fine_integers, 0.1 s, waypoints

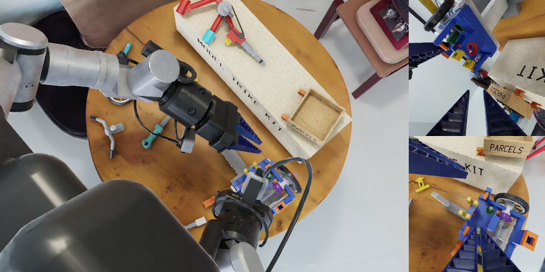R 288 -51 161, 58 28 -76, 42 -91 -1, 8. L 355 8 197, 26 -83 -50, 64 53 -55, 25. Camera 166 -33 1312, 11 12 -99, 74 -67 0
28809,-5105,16080,-27491,-5986,-10042,773,35523,762,19662,6546,22245,-11165,2468

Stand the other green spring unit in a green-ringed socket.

28592,-5238,15820,-27526,-5913,-10049,0,35508,985,19509,6304,22302,-11185,2429
